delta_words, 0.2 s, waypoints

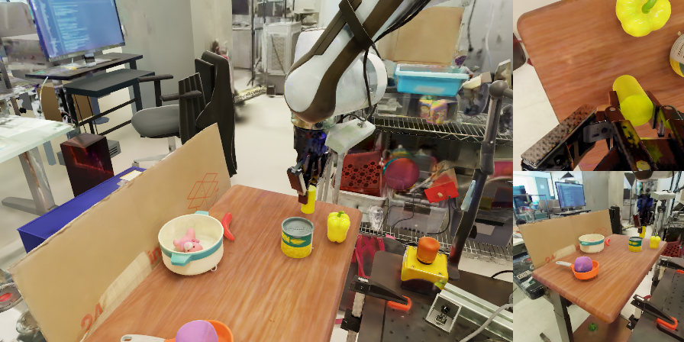R 113 414 684, 0 100 0, -62 0 -78, 29. Camera 486, 0 46 89, 100 0 0

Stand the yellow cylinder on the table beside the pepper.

R left 7 down 19 away 6 tipaway 0 close 29
